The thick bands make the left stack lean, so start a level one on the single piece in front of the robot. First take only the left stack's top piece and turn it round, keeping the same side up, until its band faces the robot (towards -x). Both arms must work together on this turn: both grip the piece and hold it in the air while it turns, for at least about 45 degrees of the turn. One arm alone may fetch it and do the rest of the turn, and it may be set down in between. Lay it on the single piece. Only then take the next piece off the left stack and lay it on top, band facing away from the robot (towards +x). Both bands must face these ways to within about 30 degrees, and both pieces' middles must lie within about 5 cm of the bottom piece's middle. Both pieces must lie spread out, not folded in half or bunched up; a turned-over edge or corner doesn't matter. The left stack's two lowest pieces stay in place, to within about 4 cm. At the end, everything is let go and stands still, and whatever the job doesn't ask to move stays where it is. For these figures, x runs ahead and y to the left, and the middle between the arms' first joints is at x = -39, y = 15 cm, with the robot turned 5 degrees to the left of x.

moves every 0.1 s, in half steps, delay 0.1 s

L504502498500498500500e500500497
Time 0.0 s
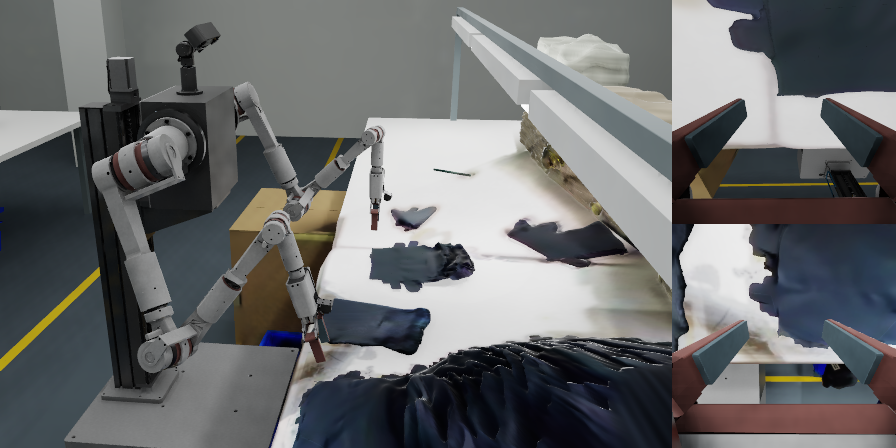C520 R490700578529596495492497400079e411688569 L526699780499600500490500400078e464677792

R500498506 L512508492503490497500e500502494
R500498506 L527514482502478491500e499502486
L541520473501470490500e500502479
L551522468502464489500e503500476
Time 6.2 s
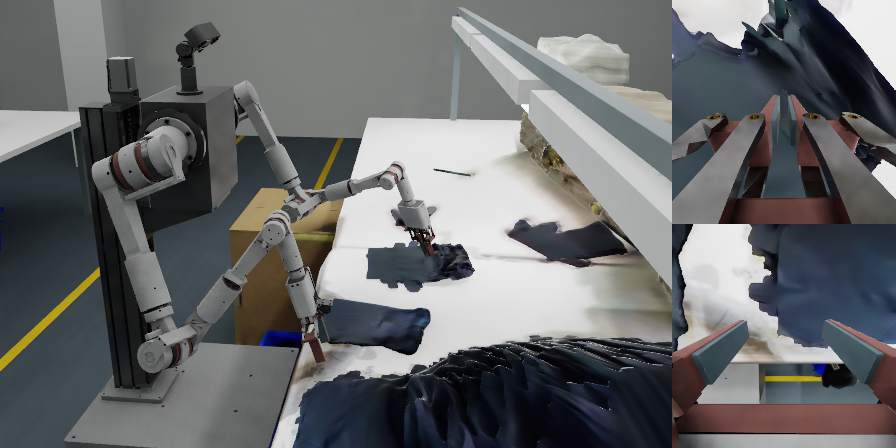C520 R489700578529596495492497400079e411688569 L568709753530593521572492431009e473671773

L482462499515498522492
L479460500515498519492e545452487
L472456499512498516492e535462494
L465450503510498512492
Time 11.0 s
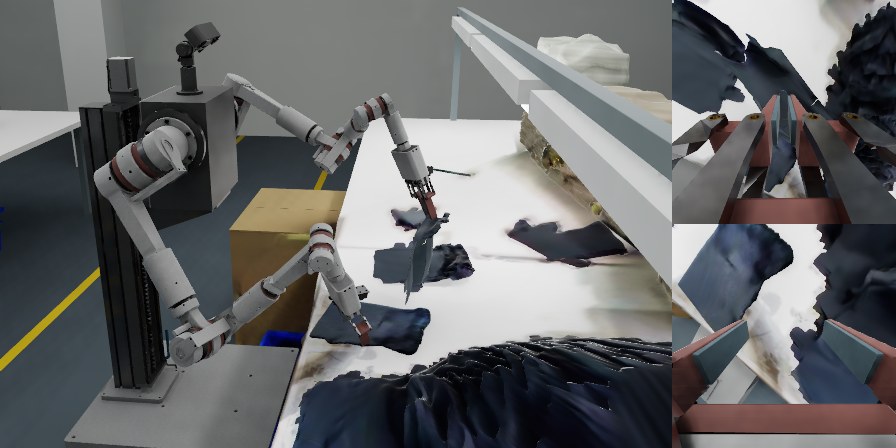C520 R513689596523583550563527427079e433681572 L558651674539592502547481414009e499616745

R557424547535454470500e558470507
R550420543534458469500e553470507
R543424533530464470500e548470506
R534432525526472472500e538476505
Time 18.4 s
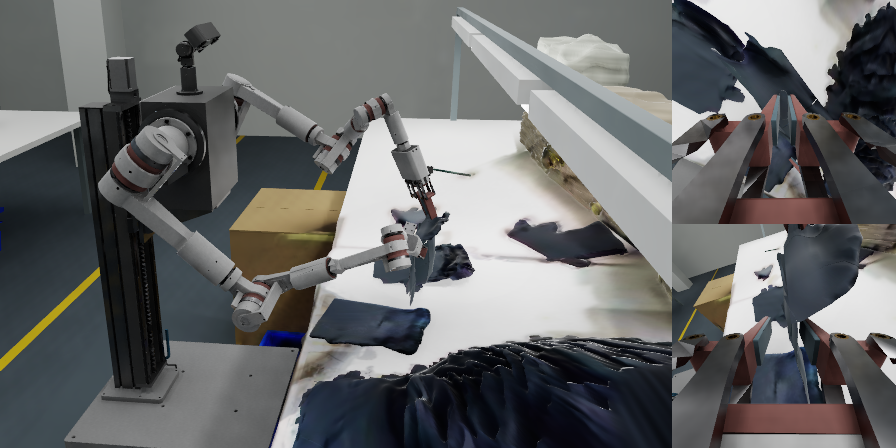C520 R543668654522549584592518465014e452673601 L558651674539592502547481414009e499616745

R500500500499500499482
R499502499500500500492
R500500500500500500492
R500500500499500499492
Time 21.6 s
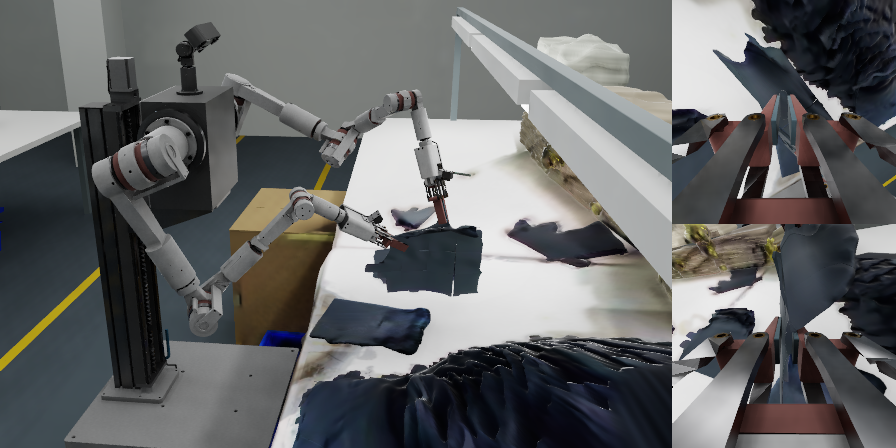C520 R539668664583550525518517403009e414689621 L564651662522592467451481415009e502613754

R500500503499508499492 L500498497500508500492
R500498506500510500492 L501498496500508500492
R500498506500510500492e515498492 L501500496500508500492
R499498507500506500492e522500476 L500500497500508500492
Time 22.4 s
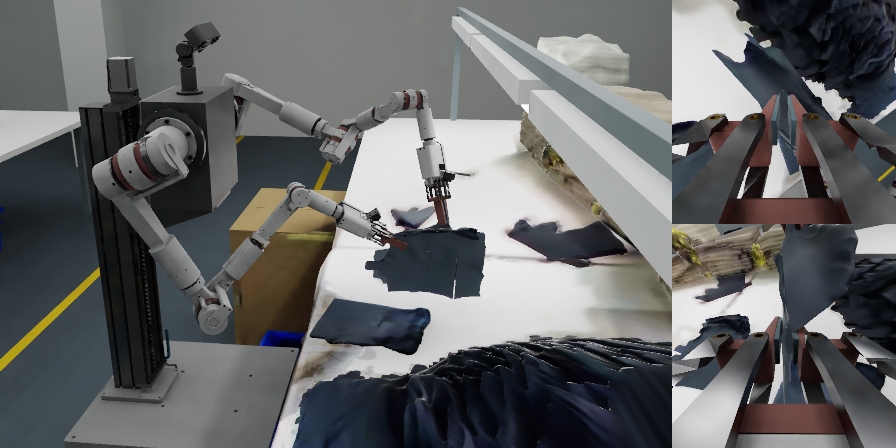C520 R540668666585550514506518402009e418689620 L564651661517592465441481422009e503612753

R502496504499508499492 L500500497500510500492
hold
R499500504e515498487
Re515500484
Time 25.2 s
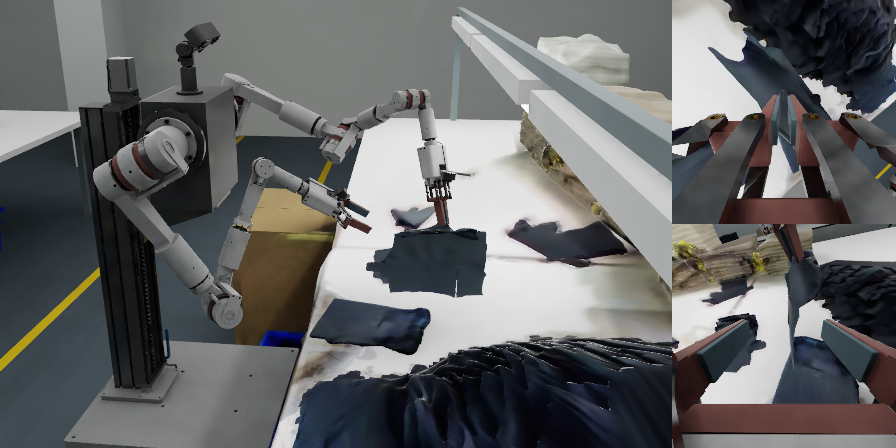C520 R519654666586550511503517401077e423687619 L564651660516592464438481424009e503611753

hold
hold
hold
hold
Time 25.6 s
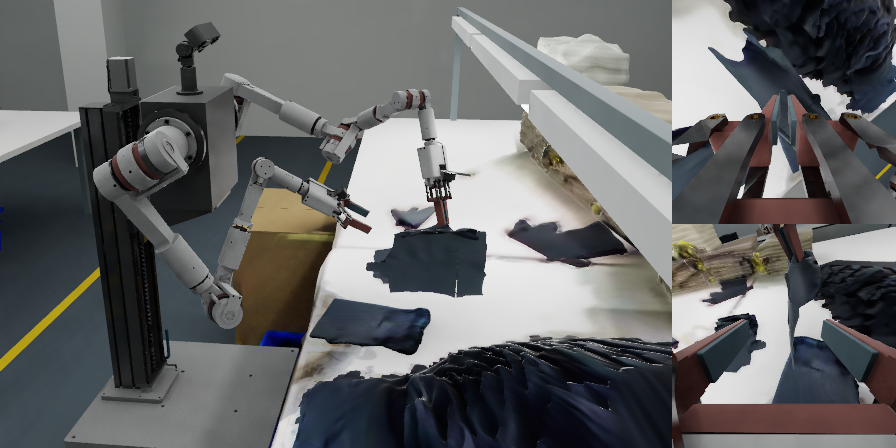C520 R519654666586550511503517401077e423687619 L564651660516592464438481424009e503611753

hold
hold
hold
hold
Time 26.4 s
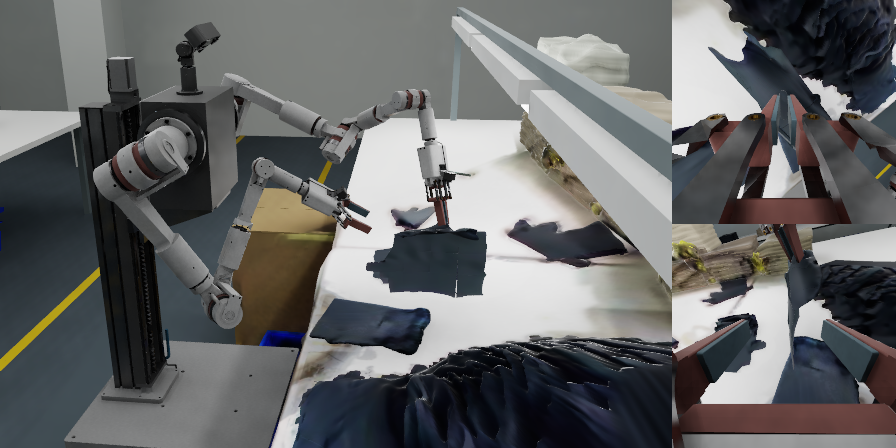C520 R519654666586550511503517401077e423687619 L564651660516592464438481424009e503611753

hold
hold
hold
R504506487500502503500e504500498
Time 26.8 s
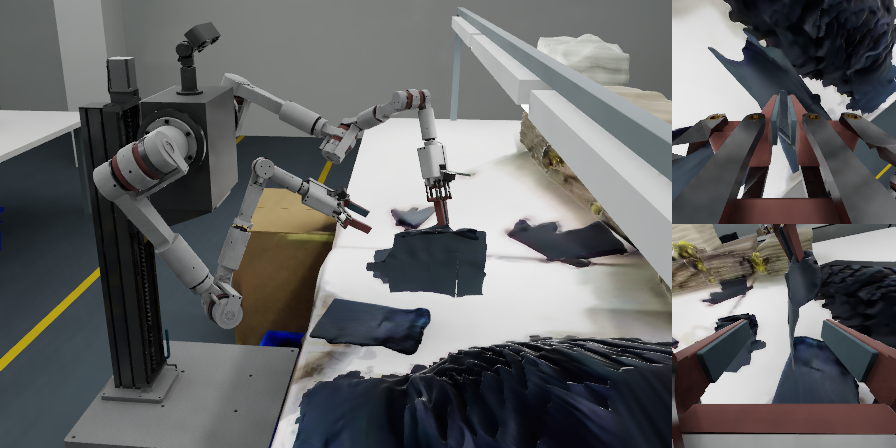C520 R519654665586550511502517401077e424687617 L564651660516592464438481424009e503611753

R515526451498506511500e512500484
R525550404494510522500e522498461
R529562361493512529500e530498441
R525560330494514530500e535496423
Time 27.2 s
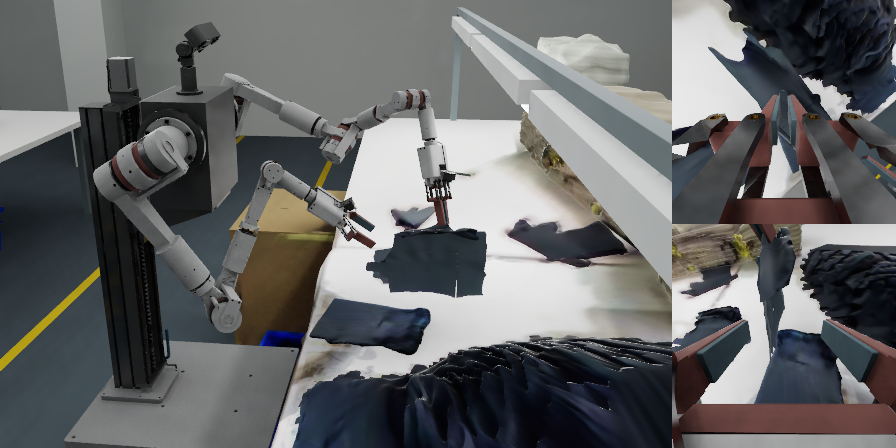C520 R523665642576565503493512401077e428687608 L564651660516592464438481424009e503611753

R514550312499514531500e538490413
R499534305503514532500e540484409
R485514311506512529500e538478408
R476494330508508521500e533476411
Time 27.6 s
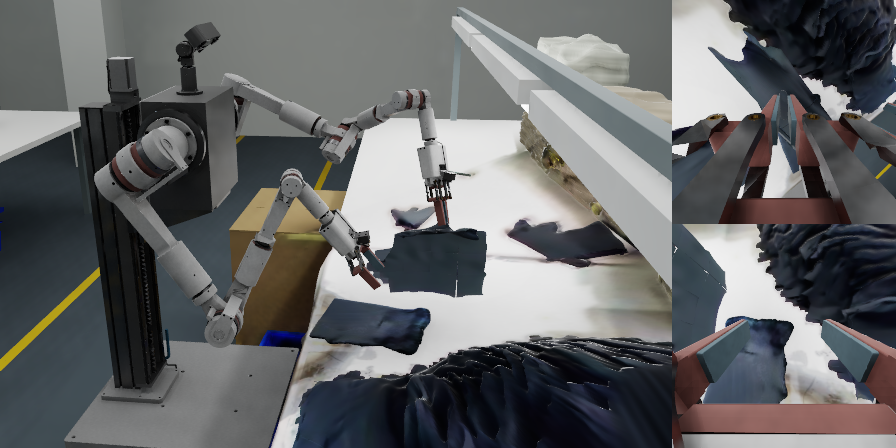C520 R521672602558581500482512402077e435683590 L564651660516592464438481424009e503611753

R470482351511506515500e524476417
R467476378510504512500e521474430
R472476412507502507500e516480447
R483484450e507488469
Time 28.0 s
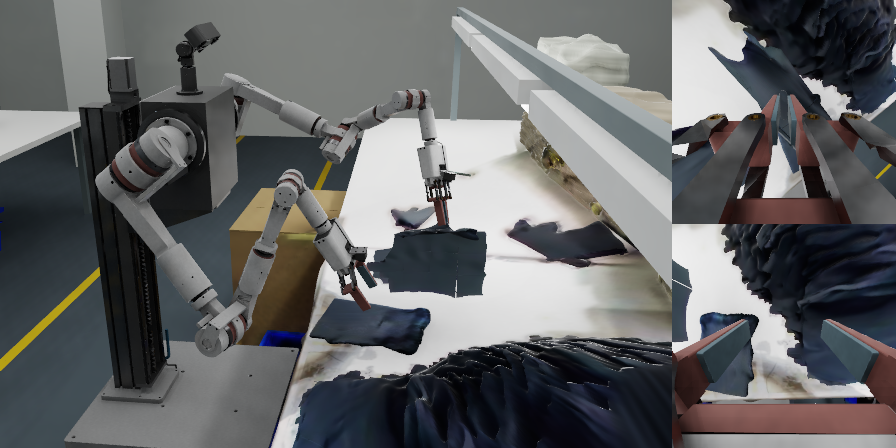C520 R514668580552585504479517404077e439680578 L564651660516592464438481424009e503611753

R495494482e502496489
hold
hold
hold
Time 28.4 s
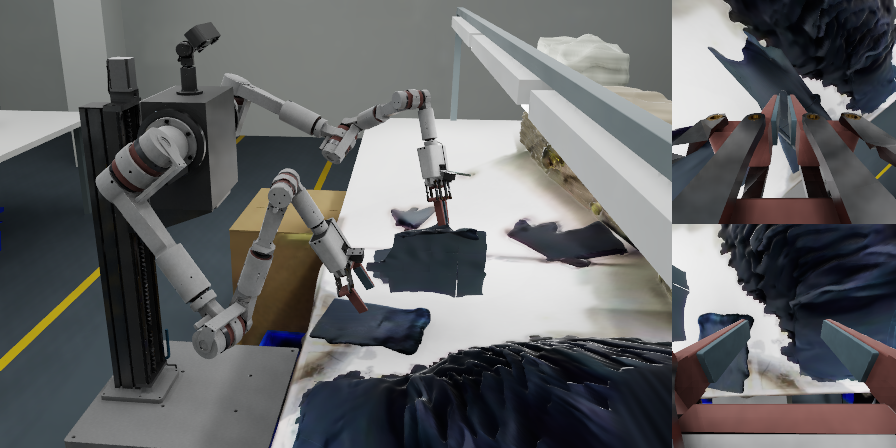C520 R514667579552585504479517404077e440679576 L564651660516592464438481424009e503611753

hold
hold
hold
hold
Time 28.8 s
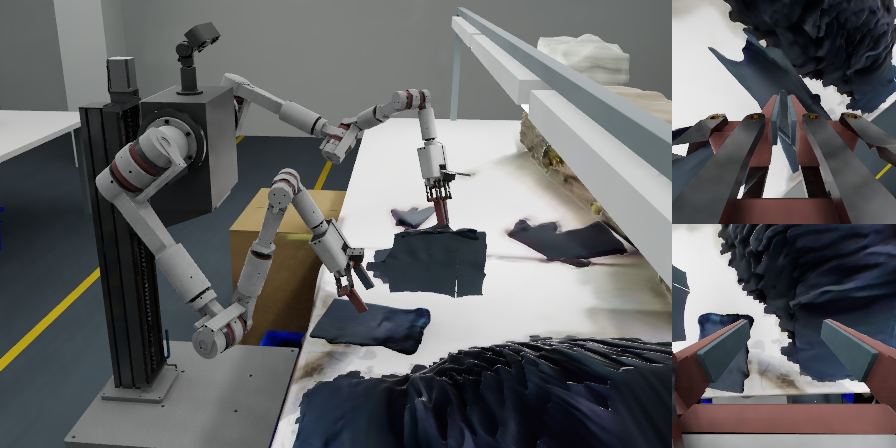C520 R514667579552585504479517404077e440679576 L564651660516592464438481424009e503611753

hold
hold
L499500499e500502500
L498500496500506497492e500504500
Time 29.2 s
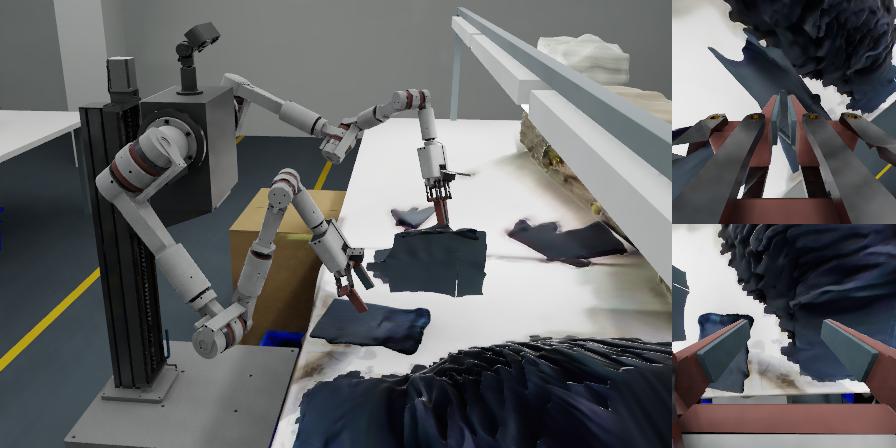C520 R514667579552585504479517404077e440679576 L564651660516592464437482425009e503611753

L498504493501514493492e499504499
L497506492504520490492e498502496
L494506489507526490492e497502492
L494506486508530485492e497502489
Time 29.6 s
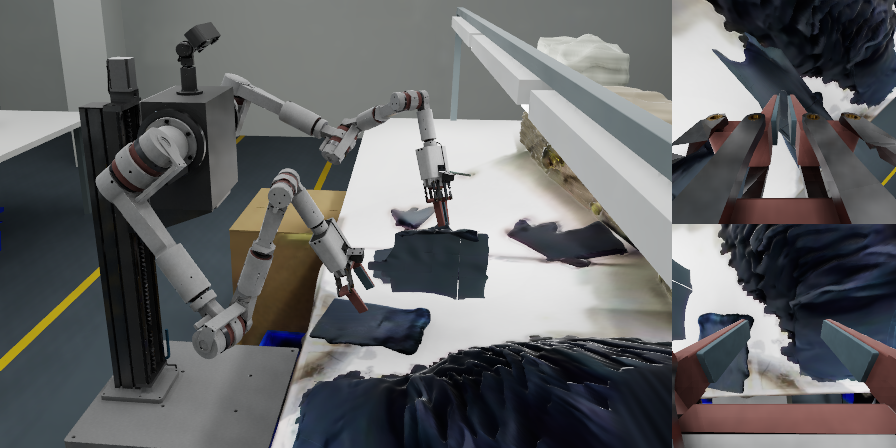C520 R514667579552585504479517404077e440679576 L564651658517592464425488435009e502611752

L494508483508534483492e495506490
L492510482508538483492e495506490
L492510479509542481492e495504487
L490512478510544480492e494504486
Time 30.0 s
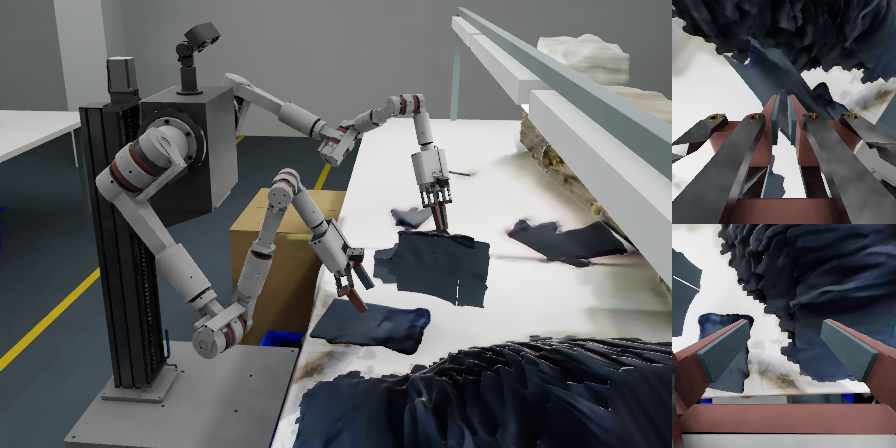C520 R514667579552585504479517404077e440679576 L563653655520591464408504460009e501612750

L489510476510546480492e494506486
L490510478512548478492e492506485
L489510476512548478492e494506486
L486512477513548480492e494504486
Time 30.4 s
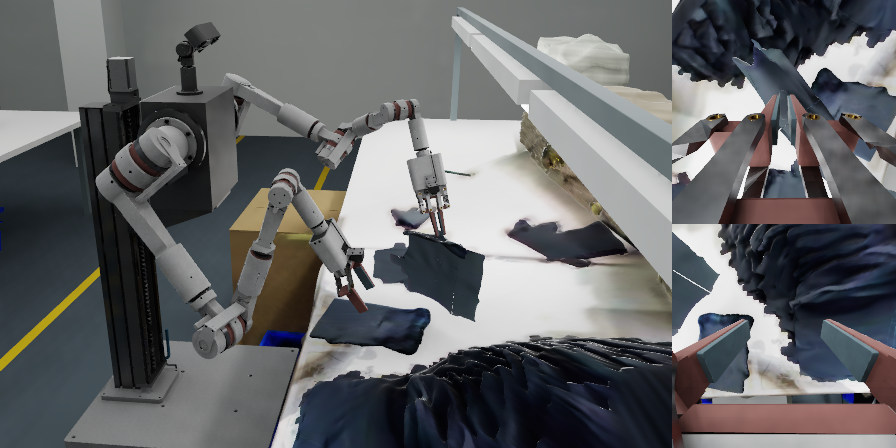C520 R514667579552585504479517404077e440679576 L561655650522591465403523497009e500614747

L489510476512548478492e494504486
L489508476512546478492e494506486
L488508478513544480492e492506485
L486508477512544481492e494504486
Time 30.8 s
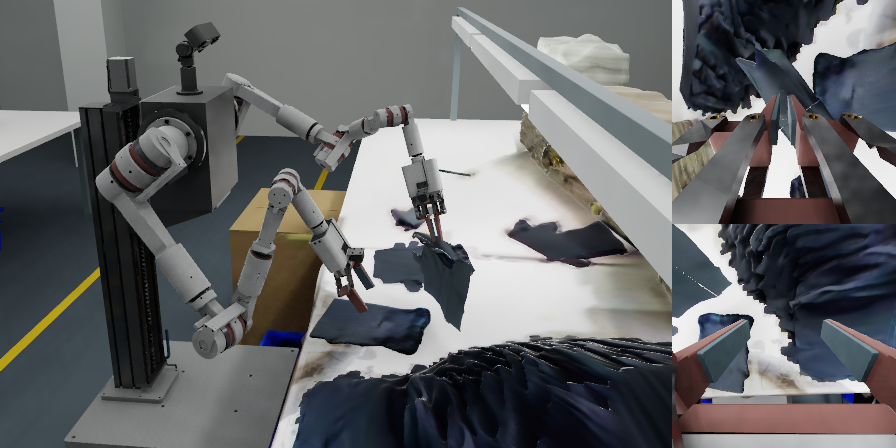C520 R514667579552585504479517404077e440679576 L558657644525590465416538539009e499615744

L489506479510540483492e495504490
L492506482509536484492e495504490
L491506483508532485492e494506492
L491504486508526488492e495504493
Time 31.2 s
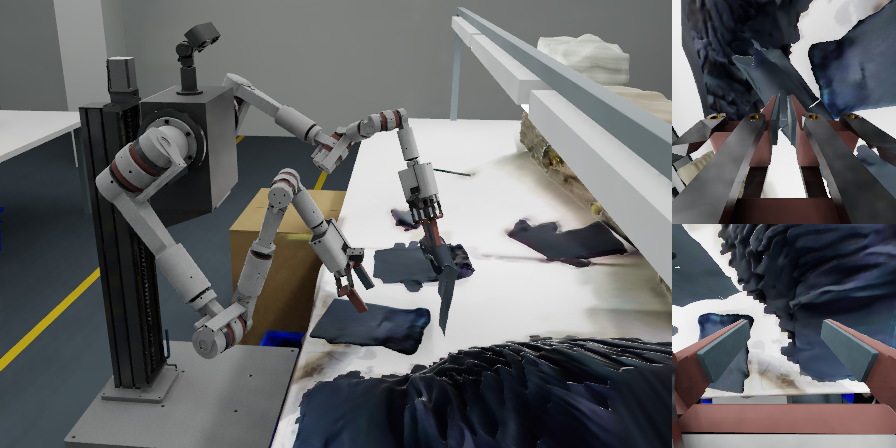C520 R514667579552585504479517404077e440679576 L556658641526590465433543561009e498616742

L494504489505520491492e495502493
L495502490504514493492e498502496
L496502496503508497492e500500497
Le499500499
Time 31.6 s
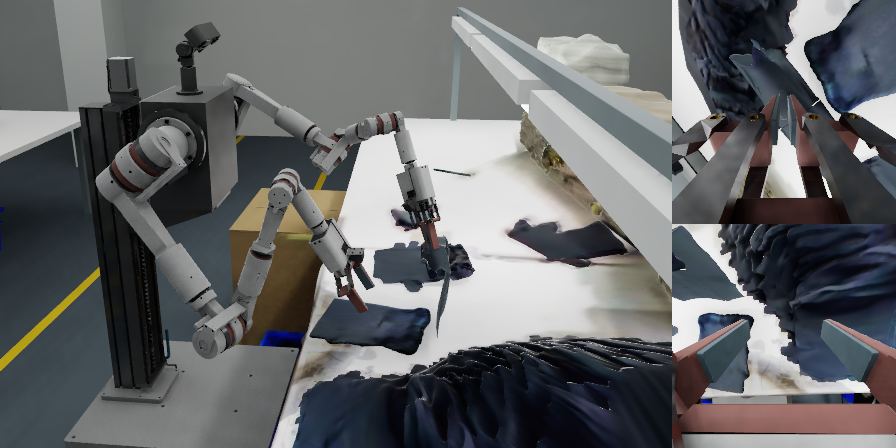C520 R514667579552585504479517404077e440679576 L555659639527590465443544570009e497616741

hold
hold
hold
hold
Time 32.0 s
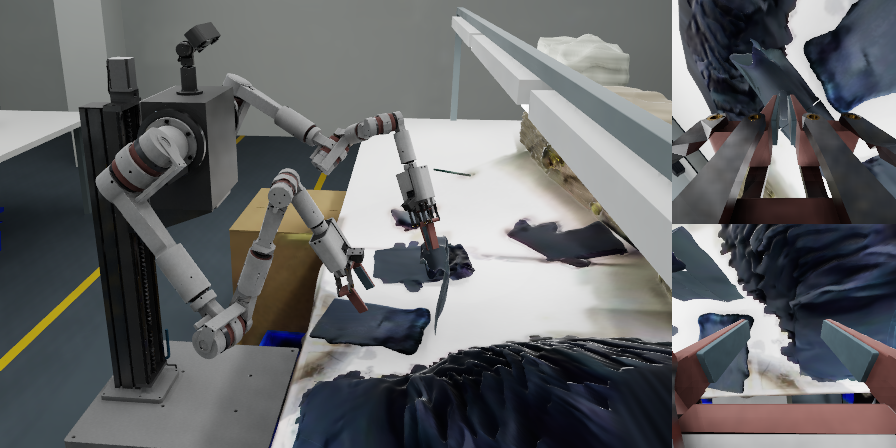C520 R514667579552585504479517404077e440679576 L555659639527590465444544570009e497616741

hold
hold
hold
hold
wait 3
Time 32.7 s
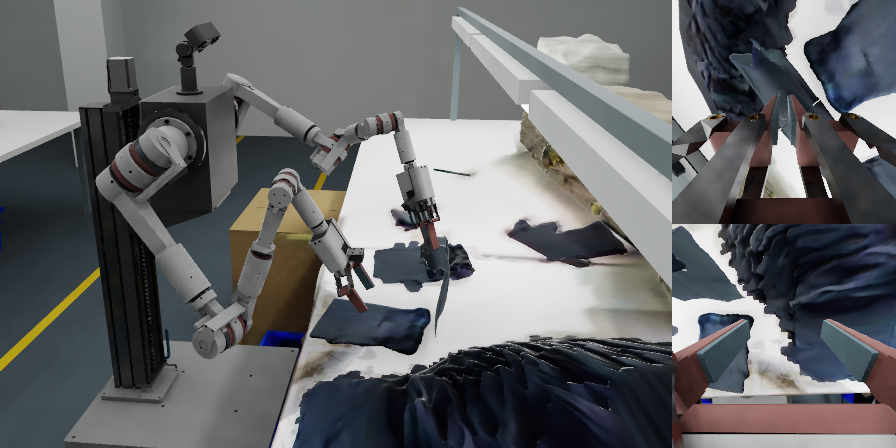C520 R514667579552585504479517404077e440679576 L555659639527590465444544570009e497616741

hold
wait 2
L461534505502502513492e497516503
L368604520510504542492e492548509
L302638536517508561492e485570511
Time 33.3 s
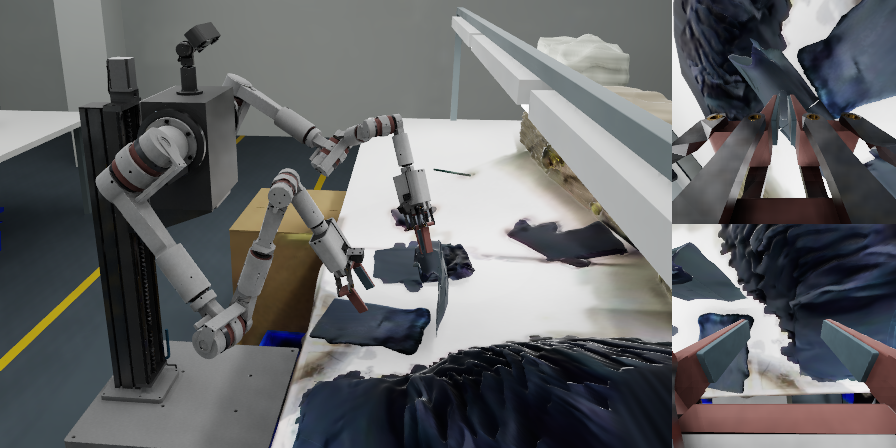C520 R514667579552585504479517404077e440679576 L542669640512594468439533572009e496620742

L340600533514508547492e486558512
L434540513505504518492e493526507
L490506502
hold
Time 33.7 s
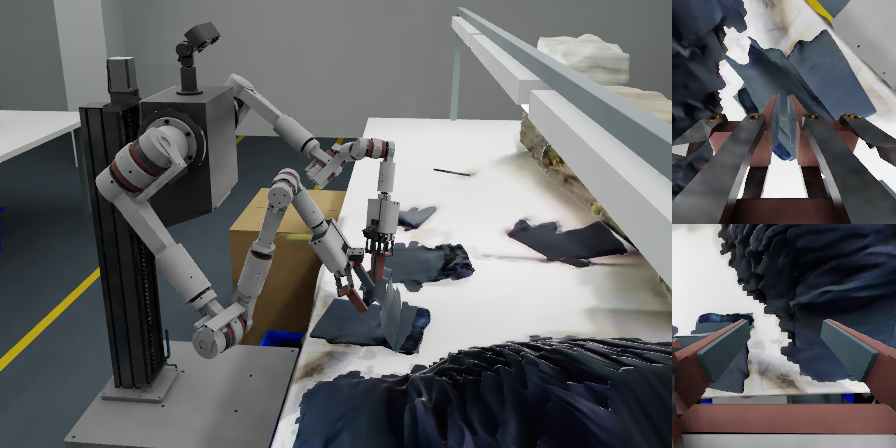C520 R514667579552585504479517404077e440679576 L521682645491596474437515576009e494628743

hold
hold
L475540507502500507492e489534503
L410624521507502520492e457602509
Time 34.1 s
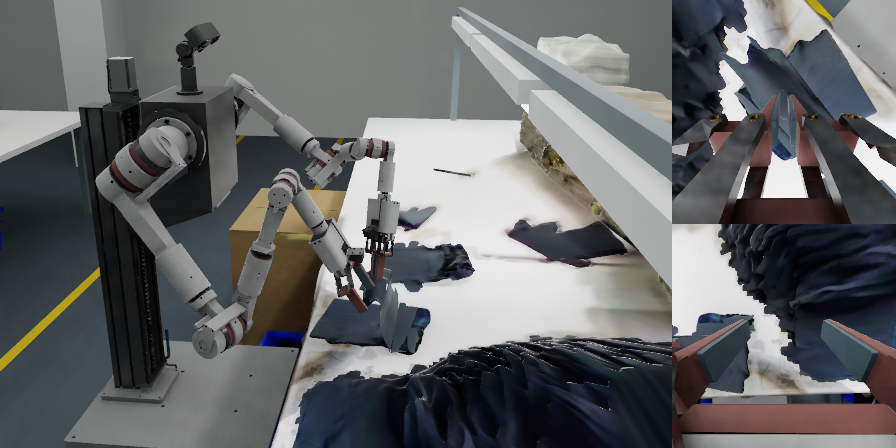C520 R514667579552585504479517404077e440679576 L520685645490596473436514576009e492634744

L357676532508504529492e426648513
L372640527505502524492e431620513
L440558510501500511492e466552507
L487510502
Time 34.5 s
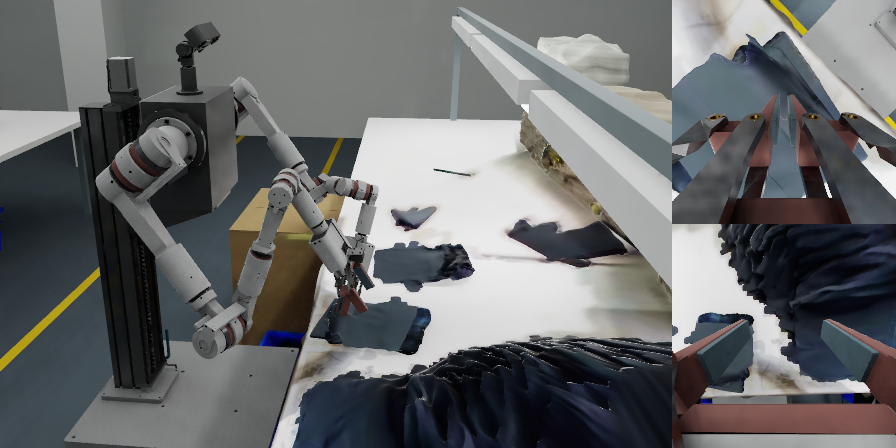C520 R514667579552585504479517404077e440679576 L497712651474594478437501577009e482652746

hold
hold
hold
hold
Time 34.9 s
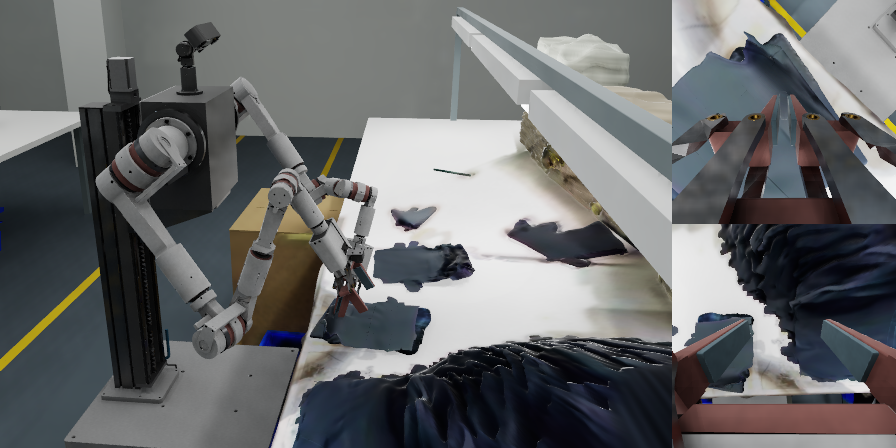C520 R514667579552585504479517404077e440679576 L497712651474594478437501577009e482653746

L500500500500500500528
L500500500500500500528
L500500500500500500521
L500500500500500500505
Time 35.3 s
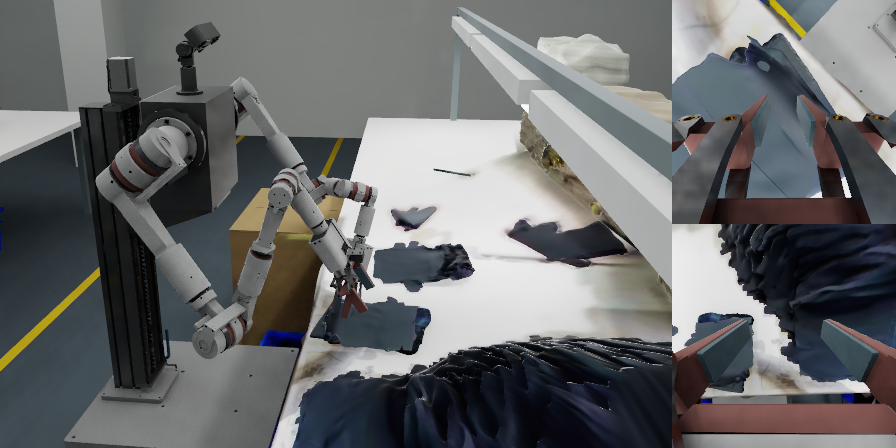C520 R514667579552585504479517404077e440679576 L497712650474594478437501577034e482653746

hold
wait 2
L500486500
L501472501
L502454507
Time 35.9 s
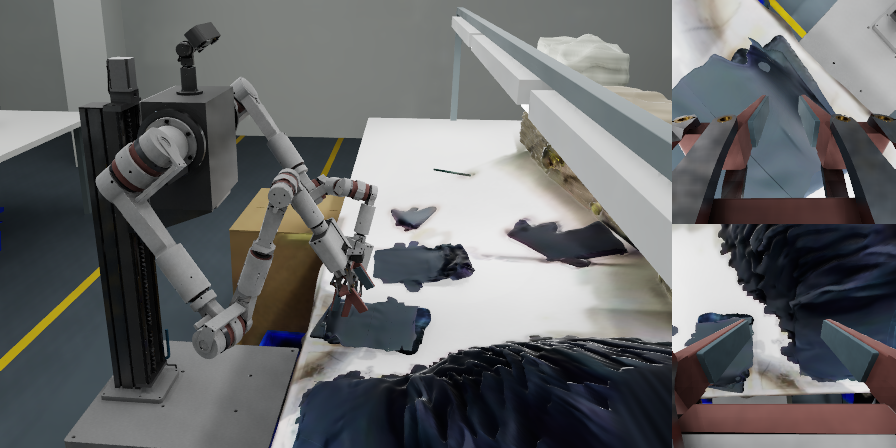C520 R514667579552585504479517404077e440679576 L497709651475594478437501577034e483652746

L503438514
L513422525
L522414536
L538416548
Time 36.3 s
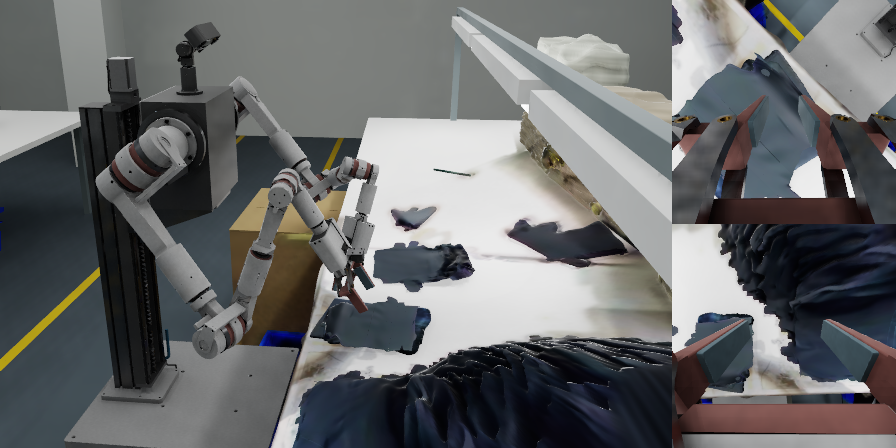C520 R514667579552585504479517404077e440679576 L499693656474594478437501577034e487648748

L548422557
L531458534
L509490505e513484509
Le509488505
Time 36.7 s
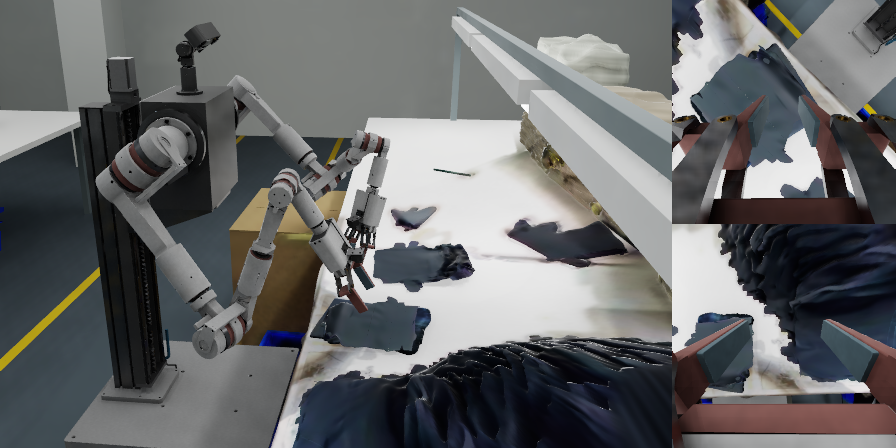C520 R514667579552585504479517404077e440679576 L504683663474594477437501578034e491643752

hold
hold
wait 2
L519510512e503500511
L567534548498496493500e511506548
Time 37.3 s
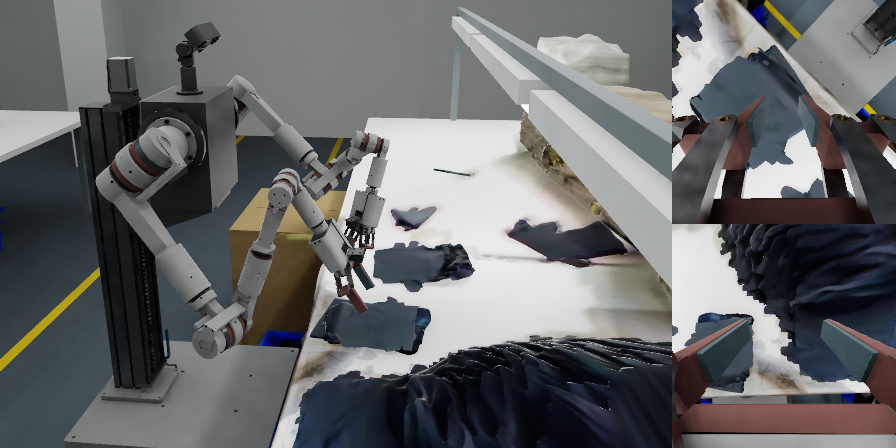C520 R514667579552585504479517404077e440679576 L509685666476594477436502577034e493643760

L625560600497492486500e516514596
L669578656499490480500e516516634
L692582705502488474500e509510657
L693572743506490470500e499502667
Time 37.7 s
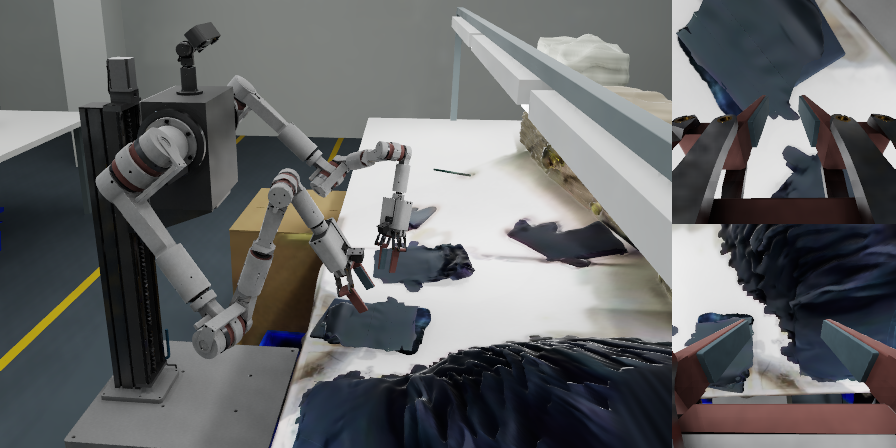C520 R514667579552585504479517404077e440679576 L546700701494597475434515574034e494644784

L675554762510492468500e489492663
L645532751513494471500e481484645
L605516709513496477500e480482611
L559504632511496485500e485488567
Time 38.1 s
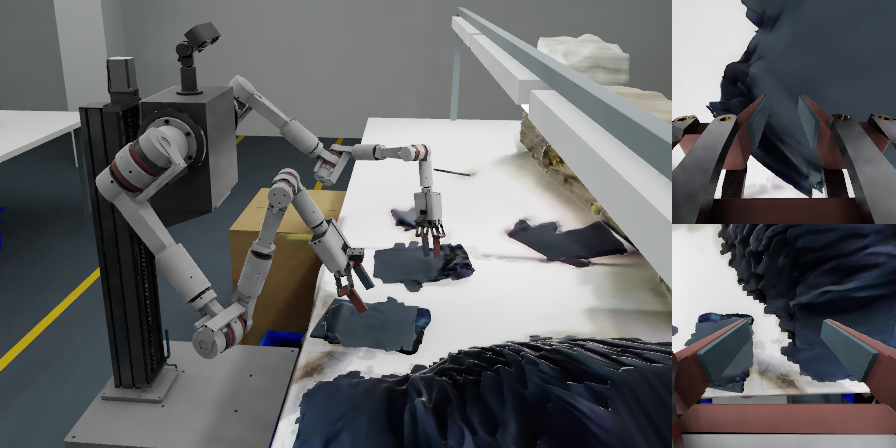C520 R514667579552585504479517404077e440679576 L575706749515597483435522573034e493642808

L519500550504498496500e493496526
L502500507
hold
hold
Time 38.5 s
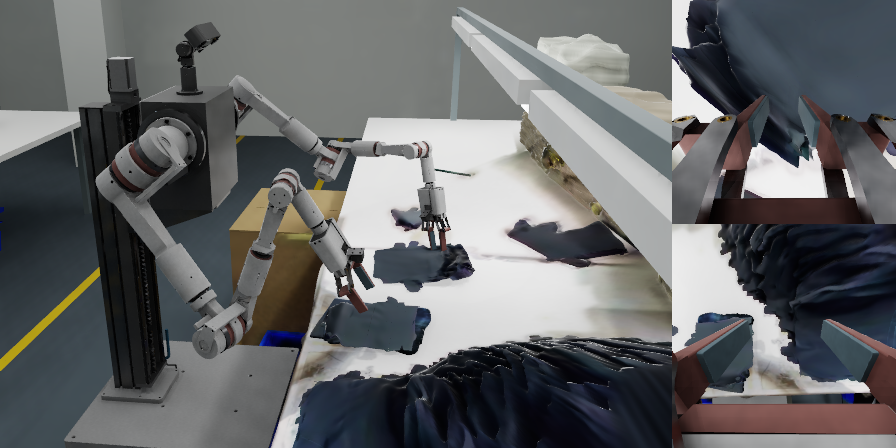C520 R514667579552585504479517404077e440679576 L576706752516597484435522573034e491641813

hold
L500502500
L500504500
L500504500
L500504500
L500506500
L500506500
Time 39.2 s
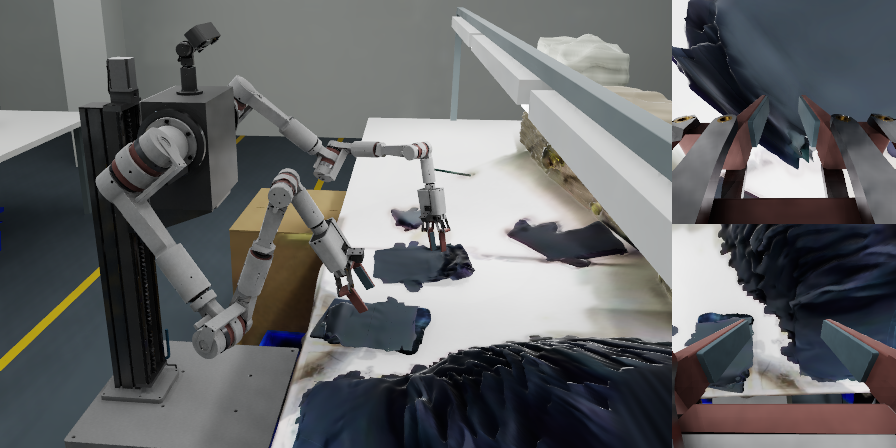C520 R514667579552585504479517404077e440679576 L576707752516597484435522573034e491642813

L499506501
hold
L500502500
L500504500
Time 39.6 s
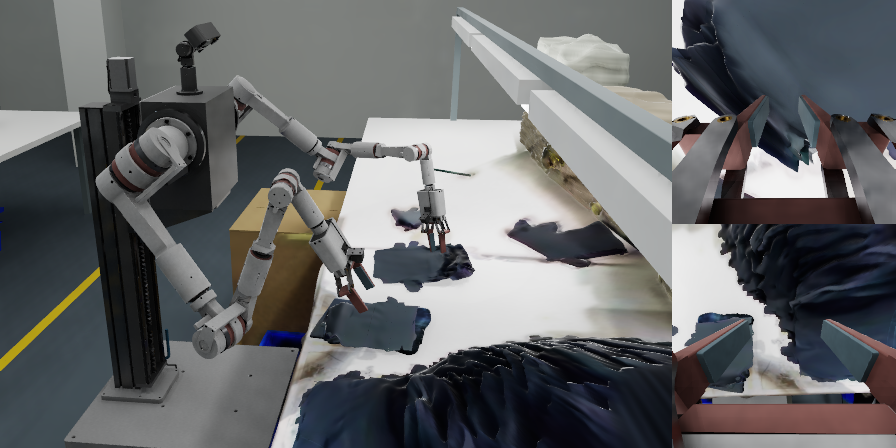C520 R514667579552585504479517404077e440679576 L576708752516597484435523573034e491642813

L500506500
L500506500
L500506500
L500506500
L499506501
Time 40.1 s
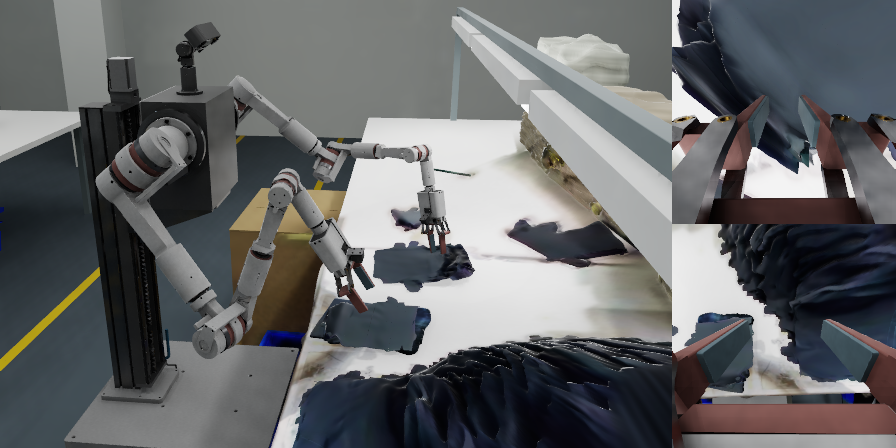C520 R514667579552585504479517404077e440679576 L576709752516597484435523573034e491643813

hold
L500502500
L500504500
L500506500
L500506500
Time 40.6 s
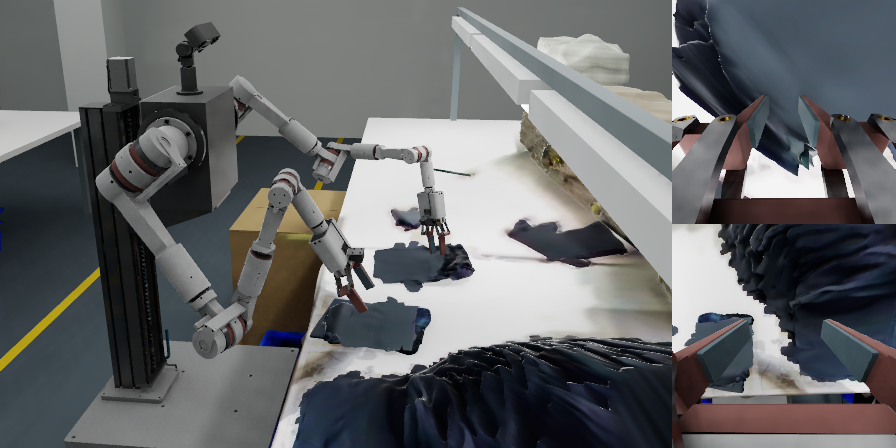C520 R514667579552585504479517404077e440679576 L576710752516597484435523573034e491643813

L500504500
L500504500
L500506500
L500506500
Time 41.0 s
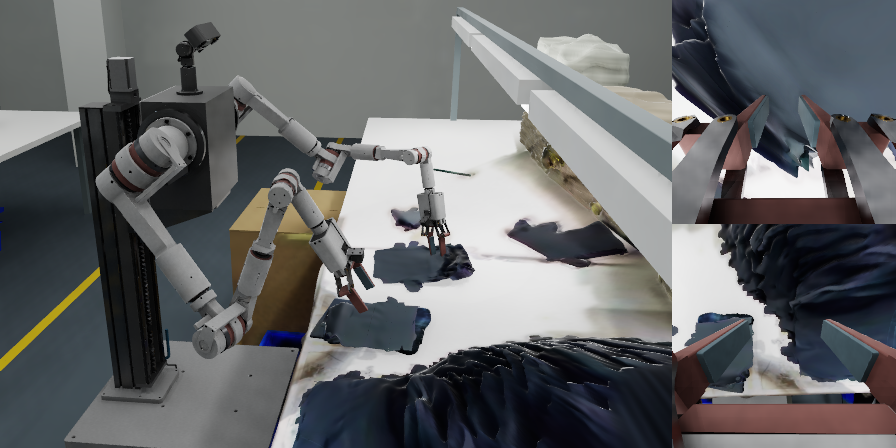C520 R514667579552585504479517404077e440679576 L576711752516597484435523573034e491643813

L500506500
hold
L500504500
L500506500
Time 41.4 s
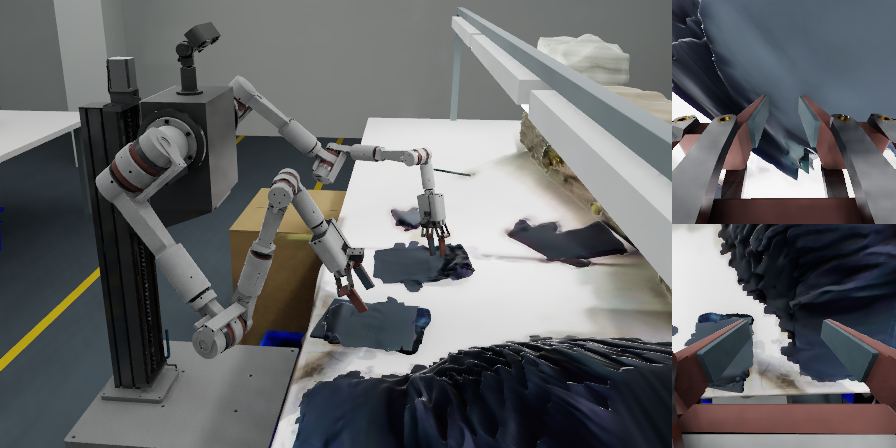C520 R514667579552585504479517404077e440679576 L576712752516597484435523573035e490644813

L500506500
L500500500
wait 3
L500502500500500500464
L500500500500500500464
L500500500500500500477
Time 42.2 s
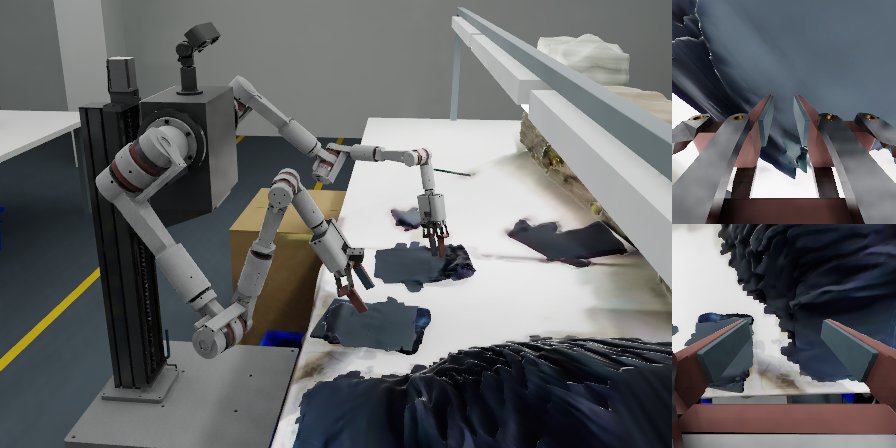C520 R514667579552585504479517404077e440679576 L576711752517597483435524573008e490644813

L499502501500500500492
L500502500500500500492
L499502501500500500492
hold
hold
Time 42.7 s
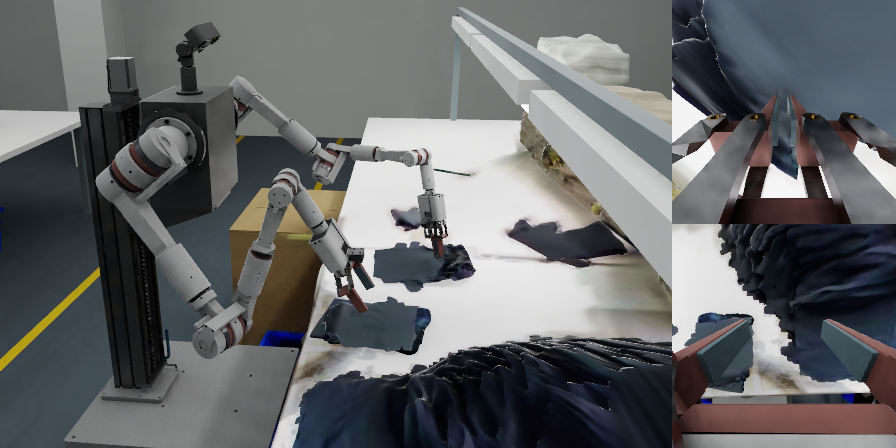C520 R514667579552585504479517404077e440679576 L576711752517597483436524573009e491643812

hold
hold
L494490500508500512492
L490480502514498523492
L489472498514498526492
